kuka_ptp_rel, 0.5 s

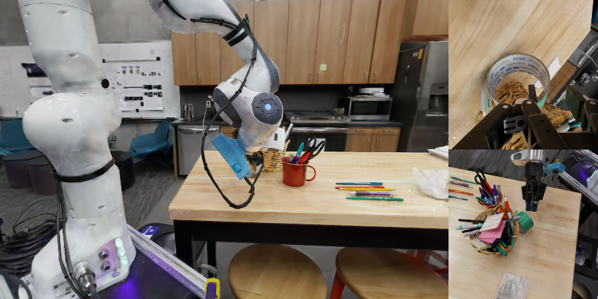R joints -43 -4 10 -152 83 123 -84, 452 -98 95, 61 57 -55, -2 70 71, 38. Camera -191 -515 323, 76 59 -26, 61 -79 -1

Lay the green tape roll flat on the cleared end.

PTP_REL {A1 1.65, A2 3.87, A3 3.75, A4 1.47, A5 5.70, A6 3.69, A7 -2.54}
GRIP(38.1)
